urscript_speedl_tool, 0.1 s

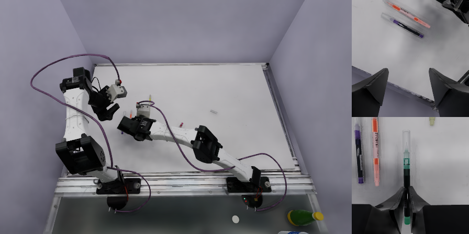R -179 901 436, -15 73 67, 98 17 3, 9. L -304 749 454, 34 90 27, 50 7 -86, 66. Camera 951, 0 87 49, 100 0 0

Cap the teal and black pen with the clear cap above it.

speedl(in_tool([-0.012, 0.001, 0.011, 0.00, 0.04, 0.00]), a=5) # right
rq_move(255) # right
speedl(in_tool([0.000, 0.000, 0.000, 0.00, 0.00, 0.00]), a=5) # left
rq_move(56) # left
